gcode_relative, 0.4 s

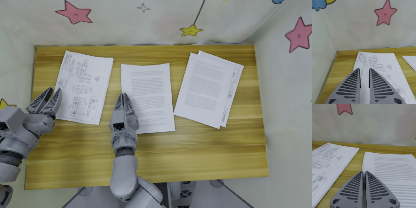R 518 133 28, 83 10 -54, 12 -99 0, 7. L 531 376 88, 84 -8 -54, -10 -100 0, 25. Base. Camera 394 31 637, 14 -5 -99, -4 -100 5

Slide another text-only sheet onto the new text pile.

T1 G91 G1 X0.9 Y3.0 Z1.3 A0.1 B-0.4 C-0.3 S0.0
T2 G91 G1 X0.0 Y0.0 Z0.0 A0.0 B0.0 C0.0 S25.7
